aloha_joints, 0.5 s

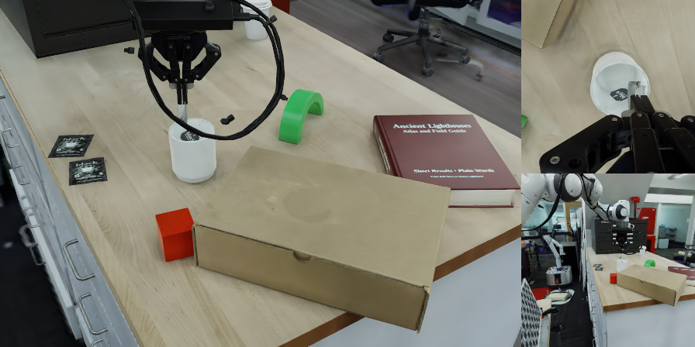R joints 18 36 13 -76 -5 111 -25, 641 336 162, -3 2 -100, -82 57 3, 3. Camera 196 -361 590, 54 61 -58, 75 -66 0
[0.312, 0.620, 0.219, -1.327, -0.091, 1.940, -0.434, 0.03]

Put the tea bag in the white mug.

[0.321, 0.715, 0.214, -1.328, -0.147, 2.044, -0.515, 0.00]
